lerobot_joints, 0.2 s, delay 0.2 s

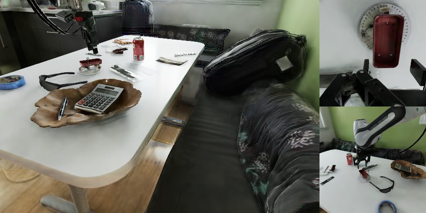R joints 28 56 -9 -65 5 129 31, 734 297 97, 10 -2 -99, 19 98 0, 66. Camera 274 -522 328, 66 56 -51, 66 -75 4
{"j1.pos": 28.4, "j2.pos": 56.4, "j3.pos": -8.8, "j4.pos": -65.4, "j5.pos": 5.4, "j6.pos": 128.7, "j7.pos": 31.4, "grip.pos": 74}

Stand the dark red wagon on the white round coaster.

{"j1.pos": 28.6, "j2.pos": 43.2, "j3.pos": -10.2, "j4.pos": -76.7, "j5.pos": 5.2, "j6.pos": 126.2, "j7.pos": 29.2, "grip.pos": 75}
